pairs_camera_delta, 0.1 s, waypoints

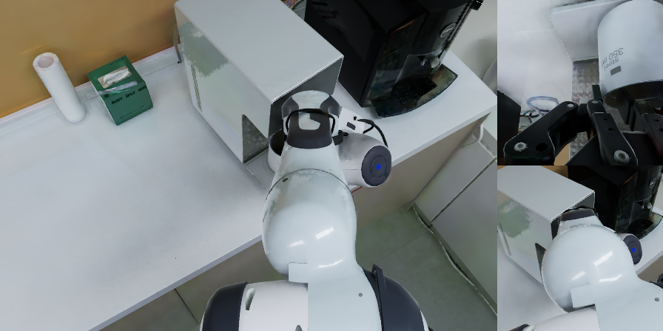R 125 -65 1058, -26 -19 95, -92 34 -19, 19. Camera 1019, 0 -47 -88

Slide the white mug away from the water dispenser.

position x=+1 y=-1 z=+3 rotation rx=+0.0 ry=+0.1 rz=-0.3 grip=-19
